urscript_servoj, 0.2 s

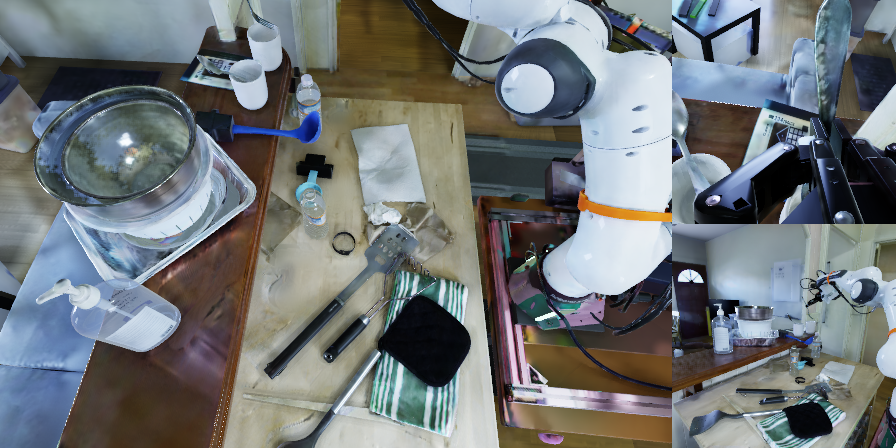R joints -47 40 14 -61 38 141 111, 761 -490 389, 83 0 -55, 7 -99 12, 11. Camera 475 308 862, 4 -45 -89, -100 -9 0
servoj([-0.8163, 0.6962, 0.2447, -1.0655, 0.6689, 2.4648, 1.9312])
rq_move(223)

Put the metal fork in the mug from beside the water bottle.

servoj([-0.7969, 0.8536, 0.2377, -0.8722, 0.6914, 2.5025, 2.0568])
rq_move(254)
